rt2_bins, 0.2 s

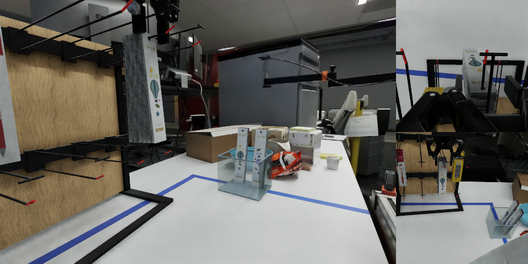R 442 145 386, 1 1 -100, -10 100 1, 53. Camera 191 398 267, 54 -83 -13, -84 -54 -2

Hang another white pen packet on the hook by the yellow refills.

0 127 128 128 128 128 128 97
